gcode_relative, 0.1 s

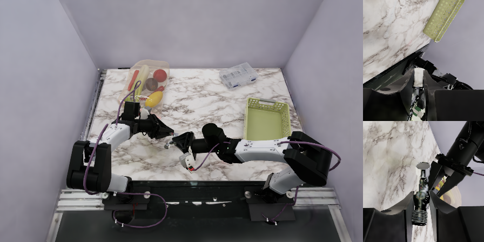R 187 90 150, 6 95 -32, 44 26 86, 23. L 250 122 134, 26 -82 -50, 43 -37 83, 16. Camera -172 63 918, 52 0 -86, 0 -100 -1

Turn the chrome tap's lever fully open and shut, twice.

T1 G91 G1 X1.8 Y0.1 Z1.4 A2.6 B-0.2 C-1.6 S0.0
T2 G91 G1 X-0.5 Y0.3 Z-1.5 A-2.9 B0.2 C1.6 S0.0
